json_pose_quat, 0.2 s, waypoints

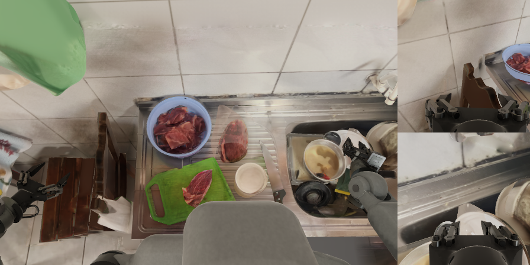R 425 -562 82, 70 -29 -66, -39 -92 0, 42. L 295 455 233, 75 -30 -59, -37 -93 0, 89. Camera 61 17 1166, 35 0 -94, -1 -100 0
{"right": {"position": [0.425, -0.562, 0.082], "rotation": [0.081, 0.892, -0.179, 0.407], "gripper": 0.042}, "left": {"position": [0.295, 0.455, 0.233], "rotation": [0.084, 0.875, -0.167, 0.446], "gripper": 0.089}}

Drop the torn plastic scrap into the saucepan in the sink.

{"right": {"position": [0.420, -0.565, 0.081], "rotation": [0.084, 0.891, -0.183, 0.406], "gripper": 0.035}}
